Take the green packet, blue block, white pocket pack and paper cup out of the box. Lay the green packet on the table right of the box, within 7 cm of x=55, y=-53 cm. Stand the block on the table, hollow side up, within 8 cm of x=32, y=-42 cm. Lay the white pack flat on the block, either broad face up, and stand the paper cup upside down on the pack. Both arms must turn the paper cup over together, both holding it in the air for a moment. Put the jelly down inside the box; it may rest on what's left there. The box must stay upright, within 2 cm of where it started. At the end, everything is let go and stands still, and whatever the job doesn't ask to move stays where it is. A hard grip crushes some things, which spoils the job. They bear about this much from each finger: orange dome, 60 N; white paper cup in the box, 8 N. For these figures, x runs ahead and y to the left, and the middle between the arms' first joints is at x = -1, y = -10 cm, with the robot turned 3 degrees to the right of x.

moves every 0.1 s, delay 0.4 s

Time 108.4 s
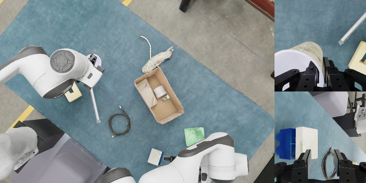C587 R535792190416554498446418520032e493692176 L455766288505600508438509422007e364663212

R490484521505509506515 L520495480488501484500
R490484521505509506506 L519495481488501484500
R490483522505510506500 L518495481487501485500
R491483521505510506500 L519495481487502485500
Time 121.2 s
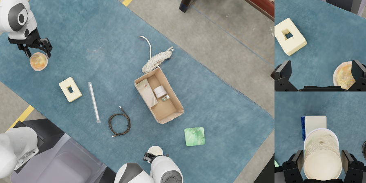C587 R523781192498600501406498534053e454664113 L391793309500582443401510513085e375674247

L484520505505505502500
L487513506505504502500
L490509505503504501500
L491509504503503501500
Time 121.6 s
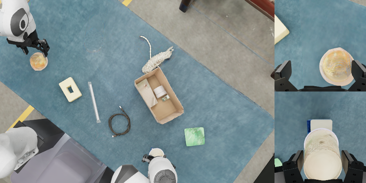C587 R523782192500600500406500534053e453664113 L385799312495586449402506520085e376674247

L492508503502502501500
L493506503502502501500
L494505502502502501500
L493506502
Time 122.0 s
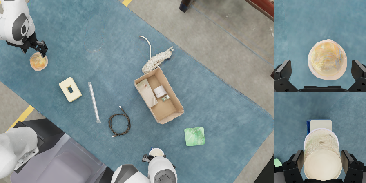C587 R523782192500600500406500534053e453664113 L381806314490589455404503527085e376675248

L494506502502502501500
L494505502
L497502501
hold
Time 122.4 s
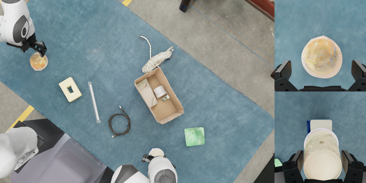C587 R523782192500600500406500534053e453664113 L379807315488590458404501529085e376675249

hold
hold
hold
hold
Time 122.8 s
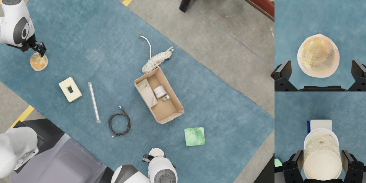C587 R523782192500600500406500534053e453664113 L377809316487590459405500531085e376675249

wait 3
R500506496 L501506497
R499513493 L502512494
R498517492 L503518492
R499516493 L504519492
R500511496 L502516493
R501508498 L501515494
R501508500 L500514494
R500508500 L500515494
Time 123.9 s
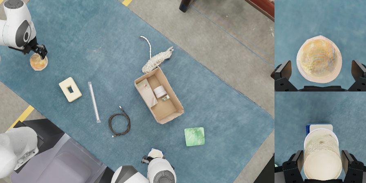C587 R523787189500600499406500535053e453664114 L378814313487590459405500531085e377676250

R500505500 L500514495
L499513495
R500501500500499501522 L500507498501500499460
R500501500500499501522 L501503499501500499460
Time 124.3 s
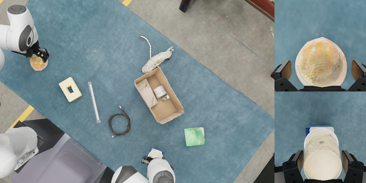C587 R523790188500600499406500535053e454664116 L377819311487590459405500531085e379678252

R500501500500500501519 L502500500500500500460
R500500501500500500510 L502500499500500500460
L501500499500500500460
L501501499500499500460
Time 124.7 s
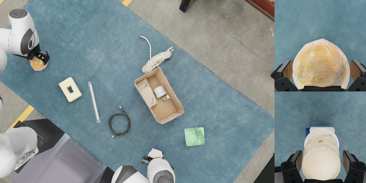C587 R523791188500600499406500534061e455664116 L377824309487591460405500531077e379679253

L501501499500499500460
L501501499500500500460
hold
hold
